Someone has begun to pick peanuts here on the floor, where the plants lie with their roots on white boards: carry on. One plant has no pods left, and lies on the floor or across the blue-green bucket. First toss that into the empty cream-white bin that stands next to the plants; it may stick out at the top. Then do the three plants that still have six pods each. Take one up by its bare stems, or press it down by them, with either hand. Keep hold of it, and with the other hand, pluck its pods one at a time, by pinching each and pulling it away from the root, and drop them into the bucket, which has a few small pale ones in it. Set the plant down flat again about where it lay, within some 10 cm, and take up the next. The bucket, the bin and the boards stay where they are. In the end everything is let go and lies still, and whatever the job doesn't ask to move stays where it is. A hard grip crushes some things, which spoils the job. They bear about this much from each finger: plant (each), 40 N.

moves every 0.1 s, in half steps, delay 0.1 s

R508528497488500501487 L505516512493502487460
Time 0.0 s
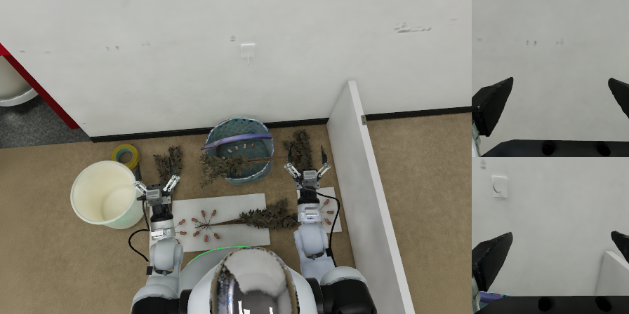C568 R556765368501485599600494498095e572782203 L434755353485471595599497515095e442780192

R514556495474502502487 L510534525486504477460
R527590488458502503491e555484492 L523550540477506460465e469514532
R533612485448502504500e574486502 L528564552468506449483e464522547
R533620483448498502500 L546562554468510449494
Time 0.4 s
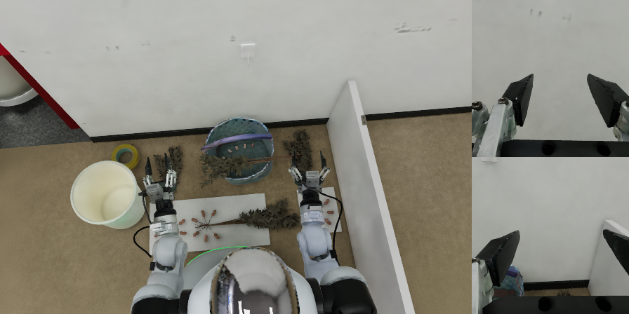C568 R560781367502510600600497498083e576781202 L436766359482490598596477515055e441782195

R537618483451496506500 L544558550470506447500
R545620484455494507500e567492521 L547562540466500445500e521536568
R551620486459494505500e582488531 L553562534466498445500e518534574
R553624484461490505500 L568560527466498449500
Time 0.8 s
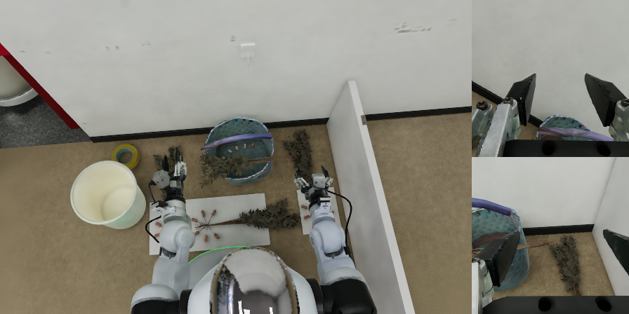C568 R568810362496547588600503503083e589779206 L446784368488526596578443526051e447789209

R551624484465488509500 L571564520464494449500
R557628484465490505500 L579566510462490449500e560522577
R556630482466492503500e580480550 L582566502460488451500e512518581
R549630484466492499500e583478563 L590564501459490455500
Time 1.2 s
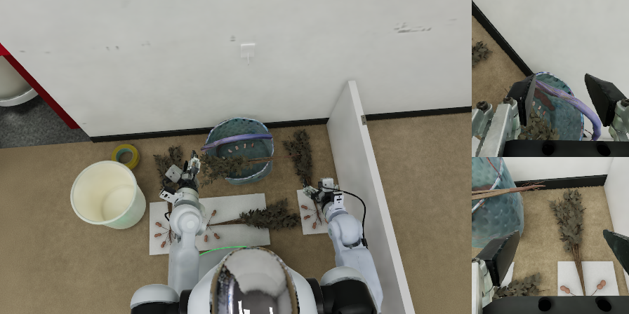C568 R575833358486565575599511509083e600777212 L459798369495553584554430547051e456794222

R547634484464490493500 L592562501459488455500
R537636485463490489500 L594562503460488453500e485506589
R535634487463492487500e568480606 L592560507462490453500e477502586
R531626490465492483500e577468622 L583560513462492453500
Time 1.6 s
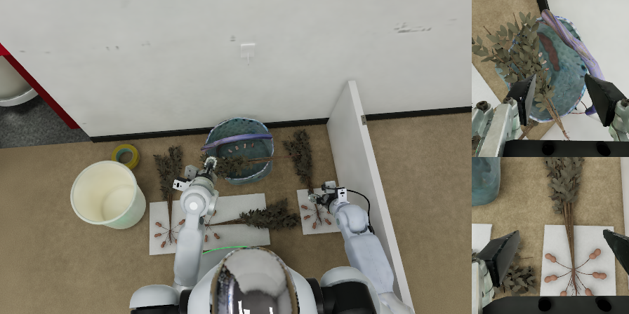C568 R583860354485583554599510512083e612775227 L478812368512575564523435572051e456796239

R535620489468490477500 L583562515460492453500
R521590492475492482500 L583560521458492451500e488490579
R514562497483496487500e516486577 L580558524460492451500e482488577
R510530501492498493500 L568556525463492455500
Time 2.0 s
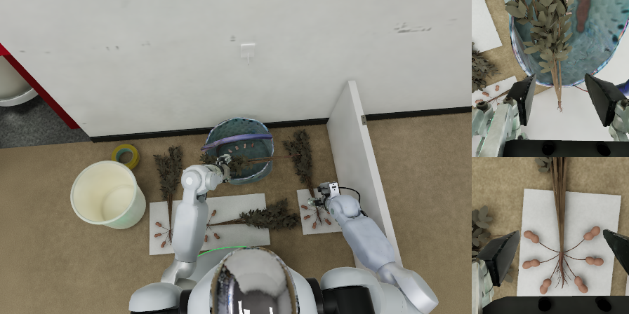C568 R587882352493594535599501516083e622770247 L500825371543581540495458591051e454794256

R506510502 L568556523463492455500
L553542518473494466500e488486549
Re522476526 L533532515482496478500e481488537
Re522476526 L511518507491500491500
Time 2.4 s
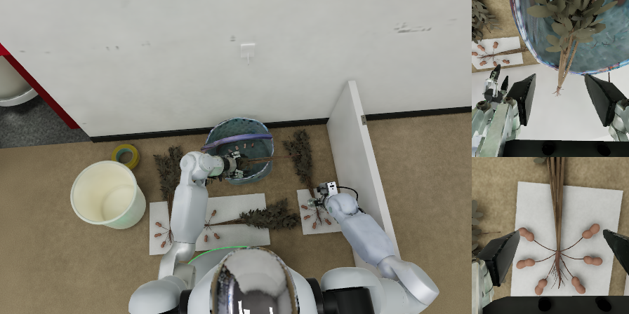C568 R587883352493594534599502515083e623769252 L512833374563573527483479596051e453792265

R508498503 L502510502
hold
hold
R498502496
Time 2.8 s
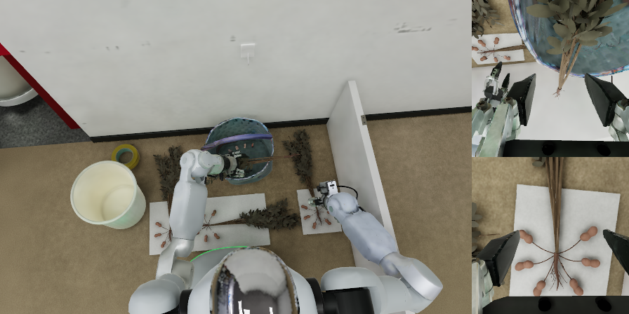C568 R588883352494594534599500517083e625767254 L512834375563573525483481597051e452792267

hold
R504498502
hold
hold
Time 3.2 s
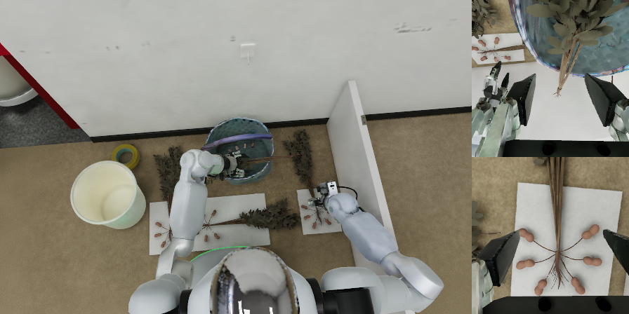C568 R588883352494594534599500516083e625766254 L512834375563573525483481597051e452791267

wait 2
L511514513500500502493
L520528526500502504493
L536542533502506506495e490482545
L541552539501506508500e486478553
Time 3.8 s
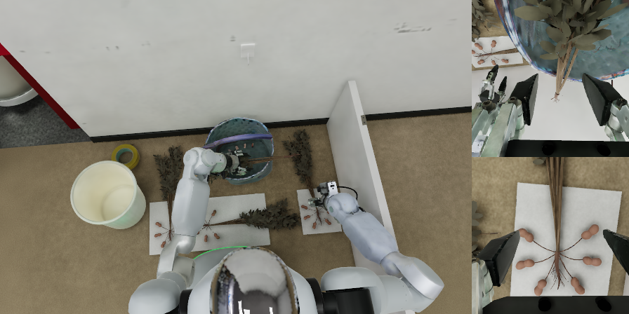C568 R588883352494594534599500516083e626766254 L516838380562574525485479597045e453790271

L532554529499504508500
L529544518
L529534510e496488526
L527530508e486486527
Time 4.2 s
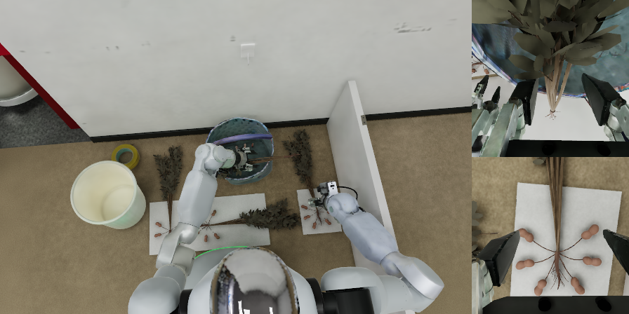C568 R588883352494594534599500516083e626766254 L522846384561576525487479597045e452787278

L510522505500502504460
L500510500498502502460
L498502502500500500466
L498500502500500500470
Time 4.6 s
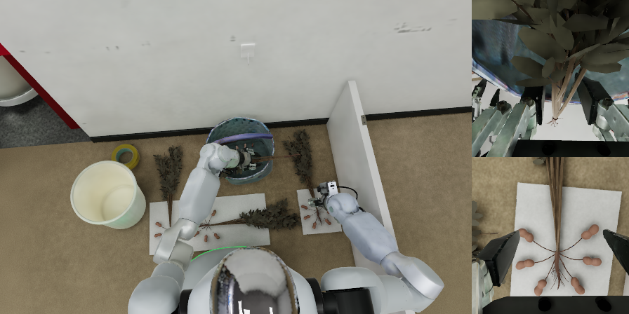C568 R588883352494594534599500516083e626766254 L524850385560576523488480597030e451786281

L498500502500500500471
L498500500500500500471
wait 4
L497472490504504506490
L496444478507506513490
L476406468516514521490
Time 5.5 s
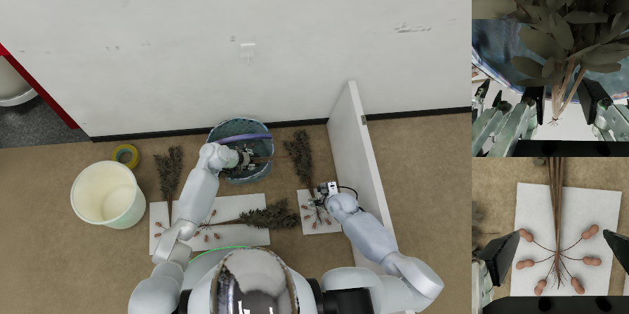C568 R588883352494594534599500516083e626766254 L522847384558578523490479597030e448785280

L455388458522520528490e400484500
L416392469528520530490e370470500
L396408474530520530490
L385420477530518528490
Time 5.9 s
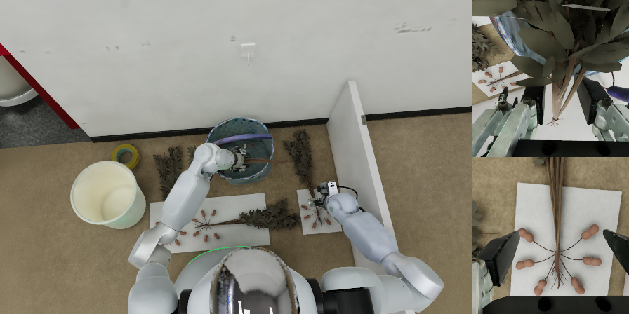C568 R588883352494594534599500516083e626766254 L509828377545584529506464593030e430783278

L388422475528518528490
L386426473526516528490e386446471
L386426473526514528490e384436467
L380428474524512528490
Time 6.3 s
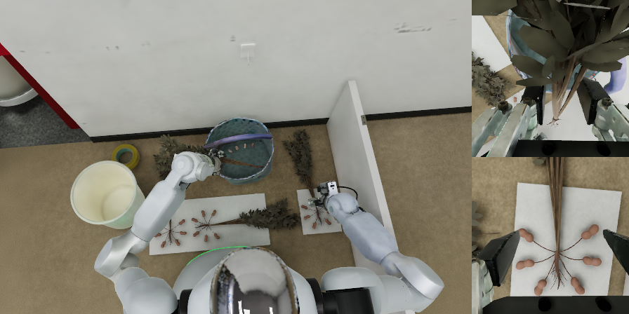C568 R588883352494594534599500516083e626766254 L484813372531586541525451584030e408774272

L380430472520512528490
L376436472518508527490
L376438472518504527490
L376442470514502527490e417406433
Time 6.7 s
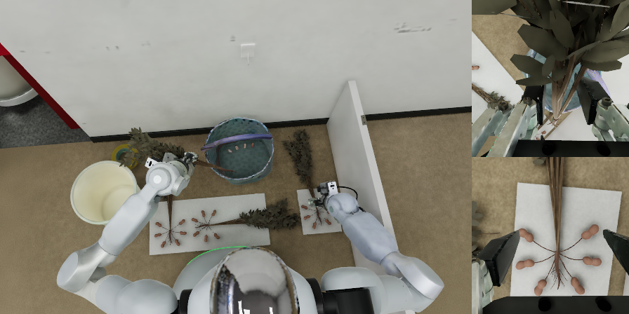C568 R588883352494594534599500516083e626766254 L458800367517584551541447574029e389760261

L374444470512500527490e421394430
L368444470514500527490
L372446468512500525490
L368454468510498529490
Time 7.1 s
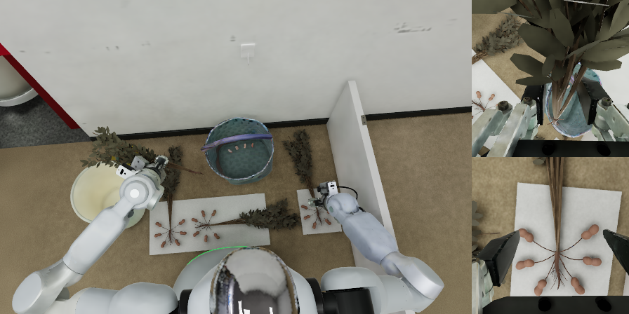C568 R588883352494594534599500516083e626766254 L429787360500580560552448568029e373734245

L366456471510500529490
L364472475505508533490
L353484480503514540490
L350508490498522546490
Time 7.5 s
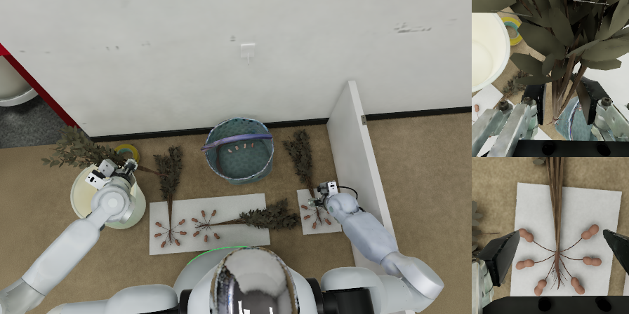C568 R588883352494594534599500516083e626766254 L402779357486573567567457561029e369701233

L346524496496526550490e524384502
L351546502494528548490e515440515
L355562505492532548490
L382598499493524538490
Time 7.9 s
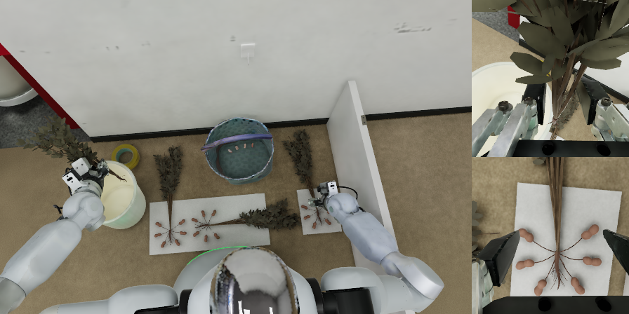C568 R588883352494594534599500516083e626766254 L378783359479567571588482544029e371685232

L404622496494516528490
L449648490495508512490
L469648490500500504490
L485644489
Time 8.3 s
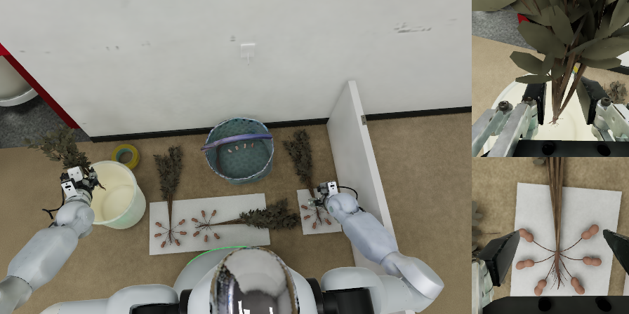C568 R588883352494594534599500516083e626766254 L362806360475565572594500533029e369702234

L487638491500498500490
L488600495
L490570497
L492534503502498500540
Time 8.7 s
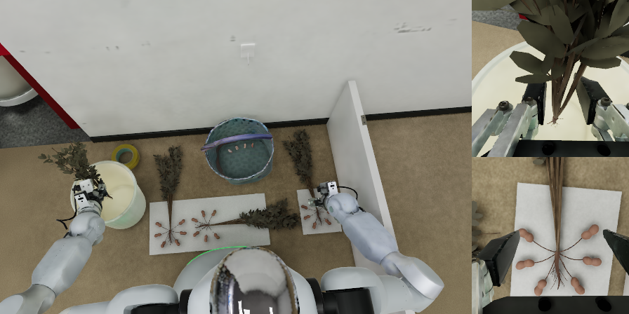C568 R588883352494594534599500516083e626766254 L360831358475565572594500533028e370727230

L496520500502498500540
L498506502500500500540
L500504500500500500537
L500500502502500500523
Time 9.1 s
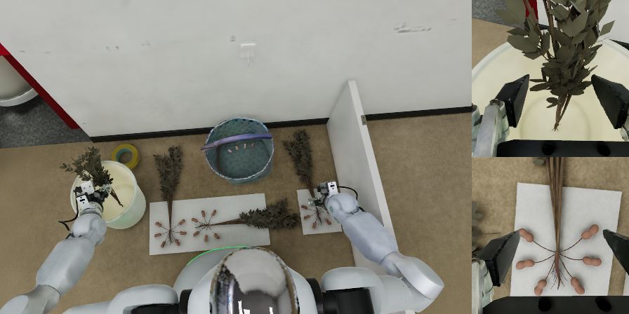C568 R588883352494594534599500516083e626766254 L360833358474564572594500533075e371731230

L500502500500500500513
L502504498
L500504498
hold
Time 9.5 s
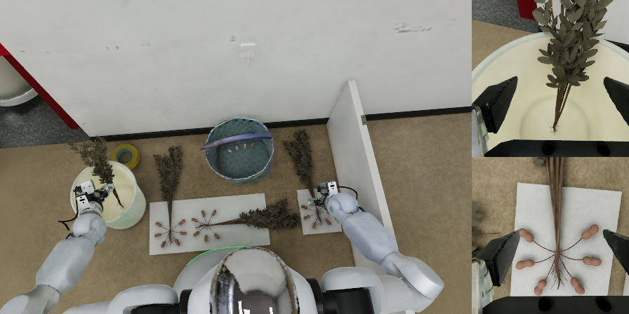C568 R588883352494594534599500516083e625766254 L360833358474564572594501533087e371731230

hold
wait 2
R494514522500498500460 L521488514508504503460
R489528541498498500460 L540474529516510503460
R483554567498498500467 L579460544526518504460
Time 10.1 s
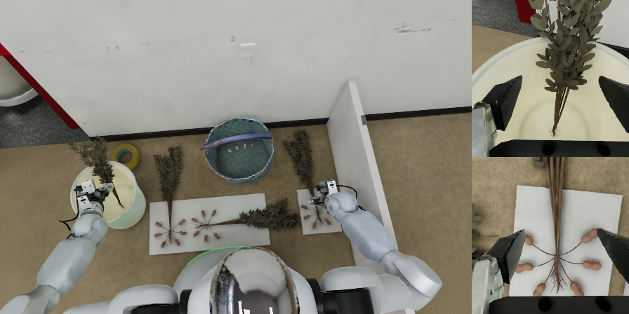C568 R588885354494594534599500517063e624767257 L362831360475561575595501531069e371732230

R480572581500496500486e444528598 L600448552534522507476
R487572559e453518585 L623454544530526504489
R501566534 L628456534526526502500
R505550510 L631460518520526500500e513530491
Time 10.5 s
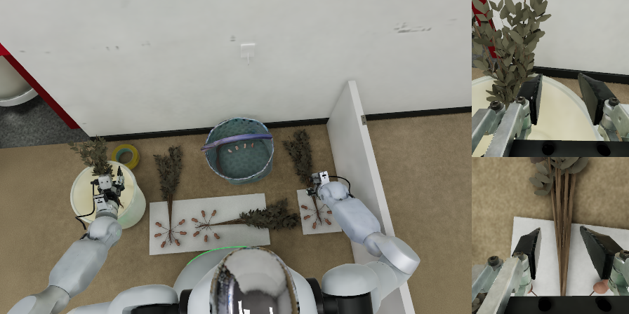C568 R584897367493594534598501519040e615773271 L382821370486542590599500515038e373737230

R502534500 L636468505514528499500e513526489
R500518498498500498493 L635476495510528499500
R498512498498500500493e499494516 L635476491508528499500
R496506500500500500462e503490516 L637478487506528496500
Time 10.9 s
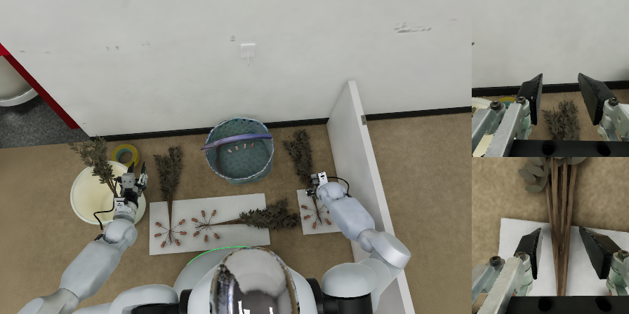C568 R584903368493594533598500519036e611774275 L409815371504533594600500496037e375742229

R506504500500498498465 L639474489506528496500
R502502498500498500478 L637474491506528498500
R500502498500500500479 L637474491508528499500
R500502498500500500479 L637472489508528497500e522544502
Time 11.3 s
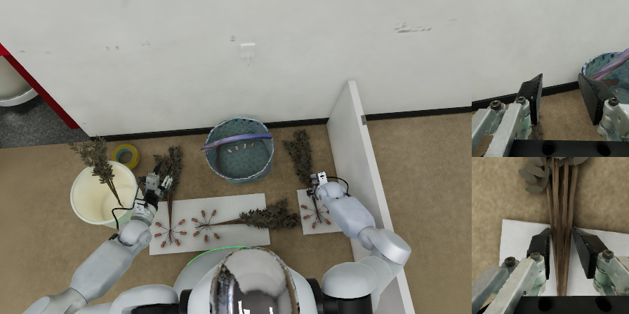C568 R584903368493594533598500519022e612773277 L439810369526527593596501473037e378748230

R500502498500500500479 L637474489506528496500e526548504
Re505490512 L633472490508526499500
Re507488515 L633470492508526499500
L629472490506526496500
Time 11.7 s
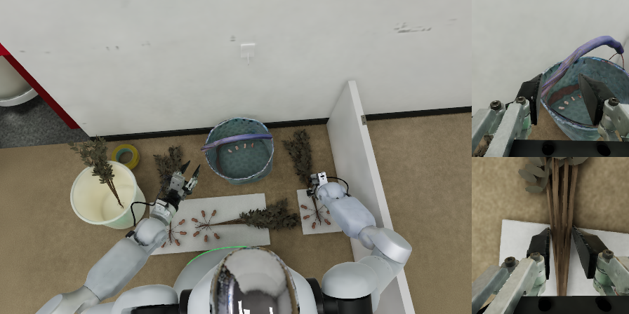C568 R584903368493594534598500519022e612772277 L464806367542523588590502457037e382756232

L621472491506526498500
L589480493506518498500
L560482497504512498500
L530494498502506500500
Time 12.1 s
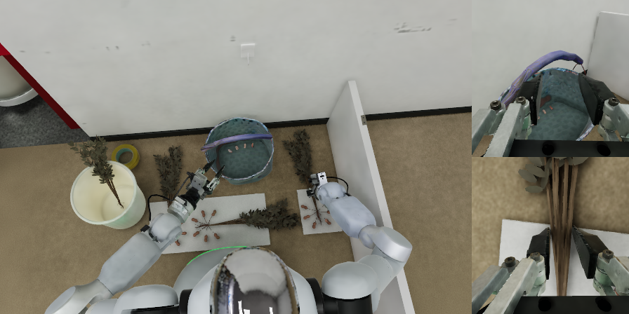C568 R584903368493594534598500519022e612772278 L486802365556519581582503443037e387763236

Re503492510 L510496501e508508499
Re503492510
hold
hold
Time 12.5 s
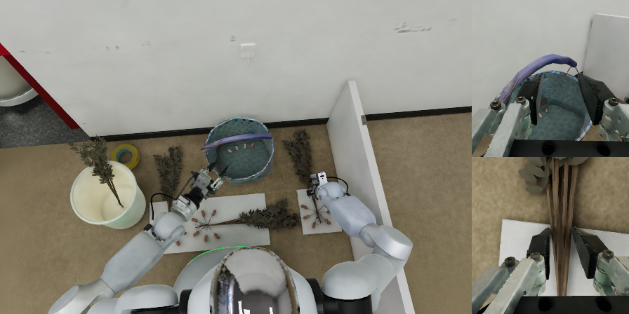C568 R584903368493594534598500519022e613771279 L487801365556519581582503442037e388764237

hold
R498474498
R496446498
R481402507504504506490
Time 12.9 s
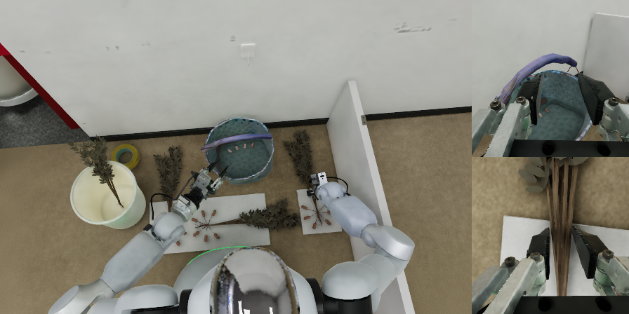C568 R585901367494594533598500519022e615769278 L487801365556519581582503442037e388764237

R465372511507510513490
R450372518516522529490
R444384520521532542490e552458450
R453394514520536546490e544464445
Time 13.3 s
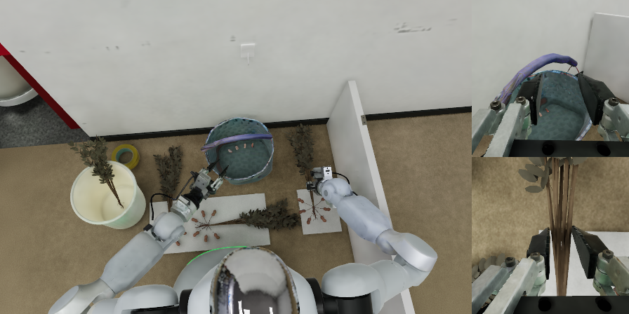C568 R578878369485590540599514506022e625763270 L487801365556519581582503442037e388764237

R453392514522536546490
R449394516522538548490
R445396514522538548490
R444400520522538548490
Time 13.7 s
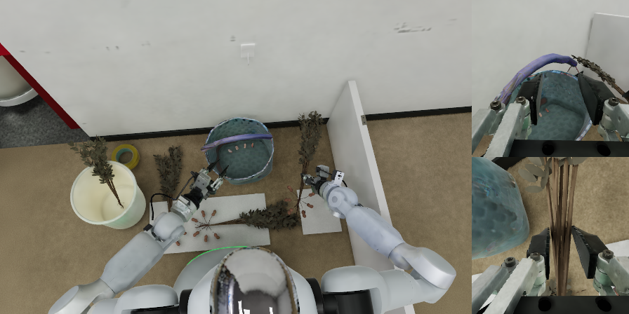C568 R567855374470572563584551482022e631759258 L487801365556519581582503442037e388764237

R442402520520536548490
R438404523520538548490
R434406527522538550490e454558448
R432408527522536552490e436572449
